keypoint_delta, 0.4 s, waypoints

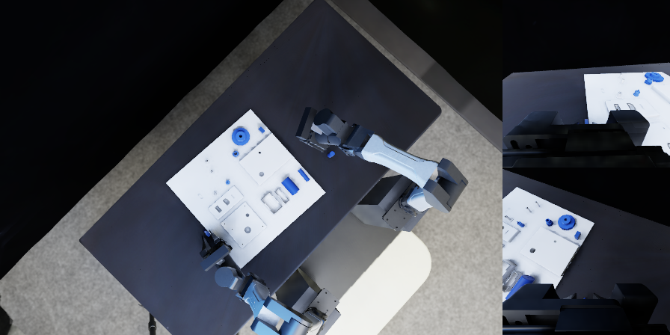R 200 1346 211, -53 82 20, 34 0 94, 33. L -143 1407 -110, -59 30 75, 79 -1 62, 27. Camera 1428, 0 100 8, 100 0 0

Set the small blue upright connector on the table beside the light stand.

R342498477487492493485492503 L500500500503500503496500497
